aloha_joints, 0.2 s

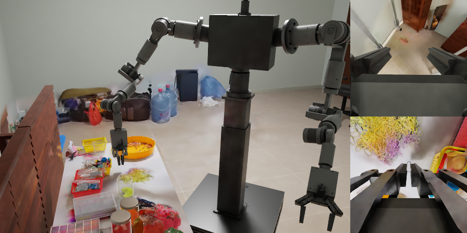R joints 86 -63 -81 -71 38 73 -47, 376 -584 57, 0 1 -100, 72 -70 0, 8. L joints 77 97 -97 -81 11 45 -16, 699 463 223, 74 -1 -67, -2 -100 0, 74. Torso joints 147. Base. Camera 1671 422 930, -84 -42 -34, -45 89 0
[1.348, 1.686, -1.696, -1.416, 0.201, 0.779, -0.277, 1.00, 1.506, -1.106, -1.421, -1.232, 0.657, 1.272, -0.824, 0.11, 0.147, 0.000, 0.000, 0.000]

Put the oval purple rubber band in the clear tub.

[1.348, 1.686, -1.696, -1.416, 0.201, 0.779, -0.277, 1.00, 1.445, -1.053, -1.367, -1.408, 0.694, 1.396, -0.739, 0.02, 0.147, 0.000, 0.000, 0.000]
